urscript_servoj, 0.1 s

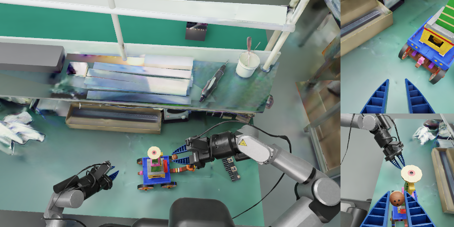R joints -85 -73 60 -110 40 -51 38, 321 30 458, -11 85 -52, 99 12 -2, 23. L joints 30 54 18 -121 88 47 137, 313 317 198, 58 -46 -67, -62 -78 0, 26. Camera 57 56 1356, 45 1 -89, 6 -100 2
servoj([-1.4828, -1.2660, 1.0550, -1.9179, 0.7014, -0.8883, 0.6695]) # right
rq_move(198) # right
servoj([0.5280, 0.9485, 0.3164, -2.1168, 1.5362, 0.8259, 2.3971]) # left
rq_move(189) # left

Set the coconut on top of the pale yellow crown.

servoj([-1.3796, -1.0567, 1.0012, -1.8069, 0.7062, -0.7792, 0.5781]) # right
rq_move(229) # right
rq_move(188) # left
